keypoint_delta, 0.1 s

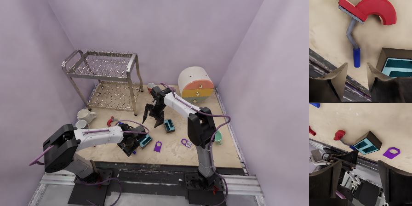R -38 677 384, -44 89 -9, 89 43 -15, 78. L -143 772 246, -17 98 14, 65 0 76, 41. Camera 801, -1 78 63, 100 1 0

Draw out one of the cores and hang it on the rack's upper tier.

R500500500496498501504502500 L496512504493498502499498509
